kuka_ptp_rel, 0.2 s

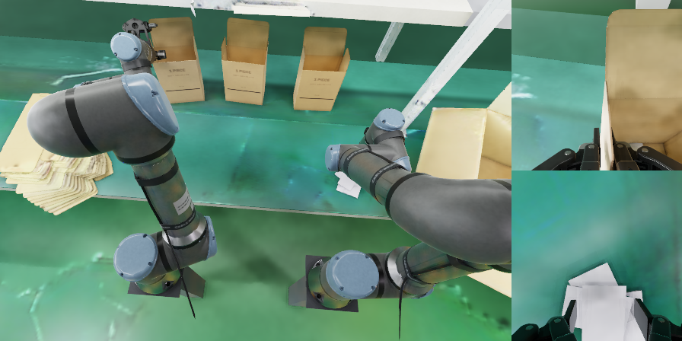R joints -85 -92 -134 -44 90 35, 397 -380 37, 0 0 -100, -50 -87 1, 66. L joints -66 -110 -106 -10 81 9, 728 416 217, 69 14 -71, 20 -98 0, 11. Camera -120 -22 955, 47 1 -88, 7 -100 2

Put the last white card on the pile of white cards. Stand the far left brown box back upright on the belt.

R: PTP_REL {A1 -0.56, A2 4.91, A3 4.29, A4 -9.20, A5 0.00, A6 -0.56}
L: PTP_REL {A1 0.44, A2 3.36, A3 -1.67, A4 -1.75, A5 -0.31, A6 0.33}
L: GRIP(39.7)
